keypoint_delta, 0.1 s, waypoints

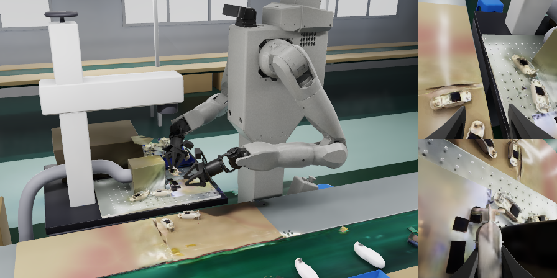R -157 791 1793, -6 63 -77, -73 -55 -40, 21. L -84 736 1550, -90 42 -6, -14 -16 98, 42. Camera 870, 0 34 94, 100 0 0

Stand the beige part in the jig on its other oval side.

R524492515486481483505475486 L504496490518496558497516552
